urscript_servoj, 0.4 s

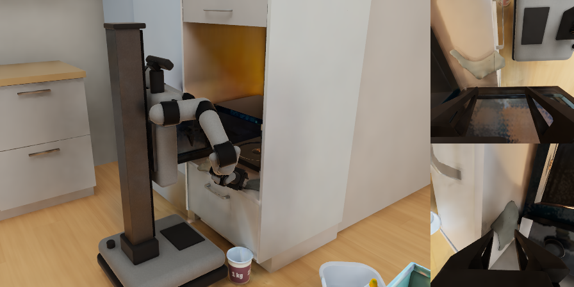R joints -1 72 -61 -132 -46 43 6, 348 -160 31, 81 18 -56, 54 12 83, 41. L joints -55 72 -75 -142 -6 57 -58, 302 167 152, 0 -3 -100, -100 3 0, 89. Camera -739 -1424 840, 55 76 -34, 81 -58 0
servoj([-0.0136, 1.2513, -1.0565, -2.3032, -0.8090, 0.7427, 0.1014]) # right
rq_move(139) # right
servoj([-0.9579, 1.2572, -1.3063, -2.4754, -0.0985, 0.9956, -1.0040]) # left
rq_move(3) # left

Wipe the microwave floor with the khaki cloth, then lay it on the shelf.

servoj([-0.0024, 1.3757, -1.1278, -2.4167, -0.8075, 0.7948, 0.1390]) # right
rq_move(136) # right
